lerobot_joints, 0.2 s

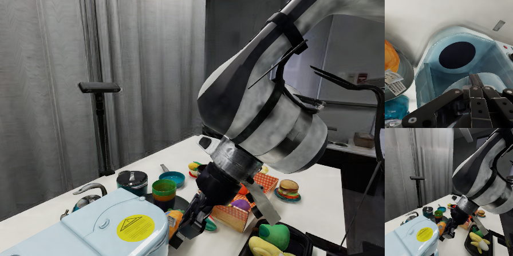R joints 8 7 9 -139 78 163 -83, 536 164 162, 36 44 -82, -49 84 23, 0. Camera 333 416 481, 55 -79 -27, -82 -58 3
{"j1.pos": 7.6, "j2.pos": 7.2, "j3.pos": 9.2, "j4.pos": -138.6, "j5.pos": 78.1, "j6.pos": 163.0, "j7.pos": -82.8, "grip.pos": 0}

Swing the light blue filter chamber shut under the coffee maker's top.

{"j1.pos": 8.1, "j2.pos": 7.7, "j3.pos": 9.7, "j4.pos": -138.0, "j5.pos": 78.2, "j6.pos": 163.8, "j7.pos": -82.0, "grip.pos": 0}
